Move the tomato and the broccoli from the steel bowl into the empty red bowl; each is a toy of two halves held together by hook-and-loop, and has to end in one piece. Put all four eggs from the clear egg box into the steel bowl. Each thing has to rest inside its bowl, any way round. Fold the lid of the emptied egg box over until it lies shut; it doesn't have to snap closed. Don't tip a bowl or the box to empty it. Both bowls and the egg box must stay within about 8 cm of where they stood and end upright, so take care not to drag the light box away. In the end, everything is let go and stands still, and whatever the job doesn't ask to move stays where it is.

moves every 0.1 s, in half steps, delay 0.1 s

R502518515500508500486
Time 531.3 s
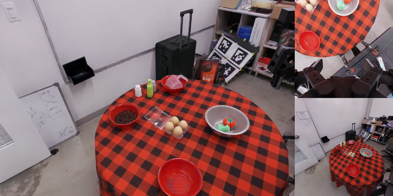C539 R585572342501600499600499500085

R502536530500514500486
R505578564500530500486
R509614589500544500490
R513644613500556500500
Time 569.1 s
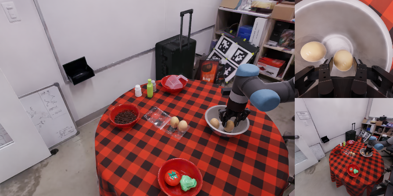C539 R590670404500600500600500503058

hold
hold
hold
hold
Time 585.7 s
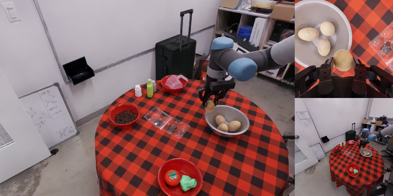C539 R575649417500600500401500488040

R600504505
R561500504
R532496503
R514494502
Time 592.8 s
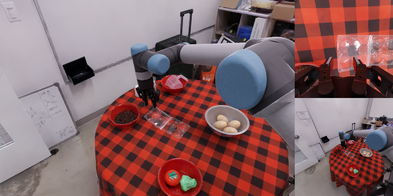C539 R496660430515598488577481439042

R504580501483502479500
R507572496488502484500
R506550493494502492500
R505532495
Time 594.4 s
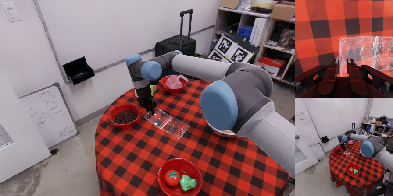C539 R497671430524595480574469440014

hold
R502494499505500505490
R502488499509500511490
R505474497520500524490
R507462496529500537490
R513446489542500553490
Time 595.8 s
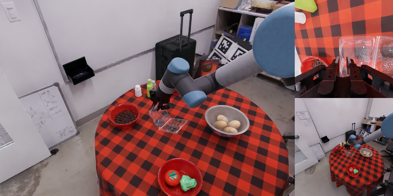C539 R504656425461587531567549445014

R557450449559500572490
R549460457548498559490
R541472464537498545490
R528482474523500529490
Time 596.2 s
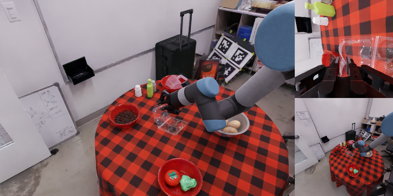C539 R510651419439562549548579461014

R519490482514500516490
R516500486506500508514
R519506484503500503508
R527510478500500500517
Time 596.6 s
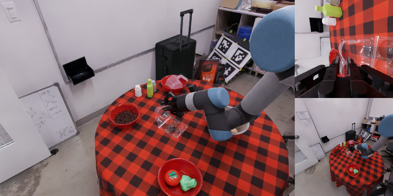C539 R512650418435556552544583465017

R532512474499500498517
R542512466495500495521
R550510460492500492517
R558506454489500487512
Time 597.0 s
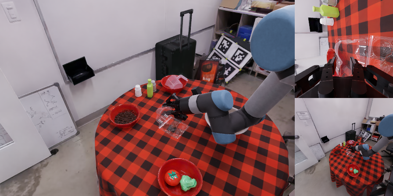C539 R516652414436558551545582464031

R564504449486500482511
R569506446482500476500
R572510443480500474500
R572516443475500470500
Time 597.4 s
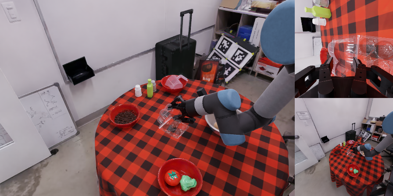C539 R523653408441566547551575459042

R572522443474500466500
R561502452466500458500
R550478462460500448500
R521452485450500439487
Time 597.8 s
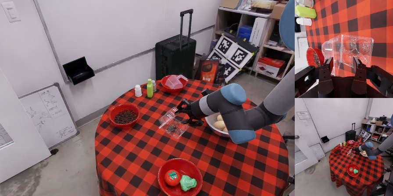C539 R531655402452579538562561450042

R492430506446500431487
R453432535444500431477
R424440558446500431477
R429476553452500439485
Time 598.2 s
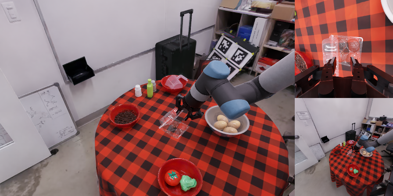C539 R529650404476595518574530440029

R445512541459500445487
R483544510471500461500
R517564484480500474500
R535570470490500485500
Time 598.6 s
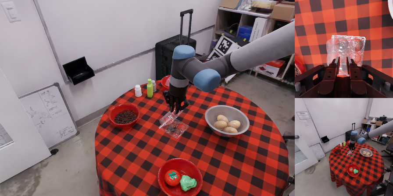C539 R524651409496600502578504437016

R544570462494500492500
R538562469
R530554475
R521540485
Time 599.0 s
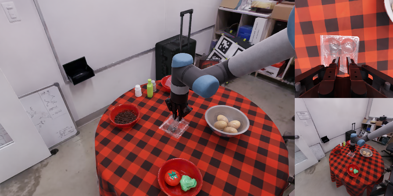C539 R528659405499600500578500437016

R513526491
R508516494
R505510495
R505506497
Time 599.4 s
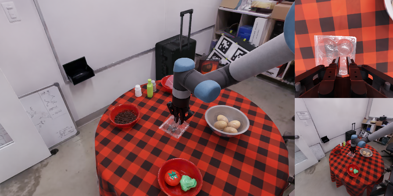C539 R529662404500600500578500437016

R505504497
R504504499
hold
hold
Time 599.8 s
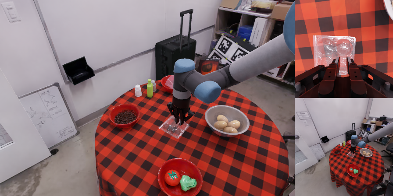C539 R530662403500600500578500437016

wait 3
R498482499
R498464499
R498426499500500500540
R498388501502500501540
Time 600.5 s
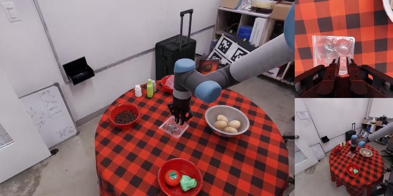C539 R530661403500600499578499437016

R497360503502500501540
R497344503502500501540
R497358503502500501540
R497378503502500501540
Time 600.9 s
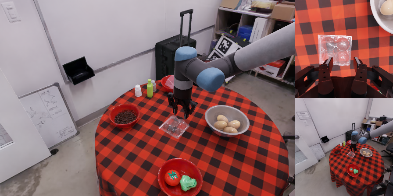C539 R530646403500600499578499437056

R495412503502500501529
R495442503502500501529
R495462503502500501518
R495476503
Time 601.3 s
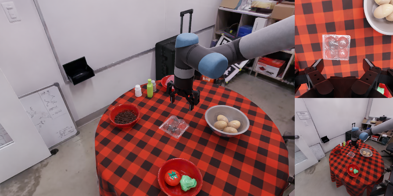C539 R530637403501600499578499437085

R495482503
R495488503
R498492501
R498496501
